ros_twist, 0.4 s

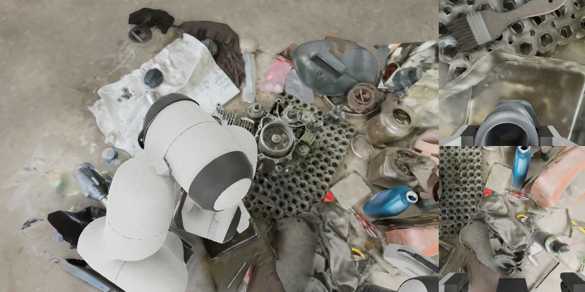R 329 -271 446, 1 -1 -100, 0 -100 1, 77. L 241 177 106, -9 -6 -99, -32 -94 9, 46. Camera 145 140 1113, 27 18 -95, 57 -82 0

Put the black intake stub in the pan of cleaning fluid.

right_twist: {linear: {x: 0.000, y: 0.000, z: 0.000}, angular: {x: 0.00, y: 0.00, z: 0.00}}
right_gripper: {position: 0.077}
left_twist: {linear: {x: -0.034, y: -0.132, z: -0.068}, angular: {x: 0.12, y: -0.19, z: -0.46}}
left_gripper: {position: 0.036}
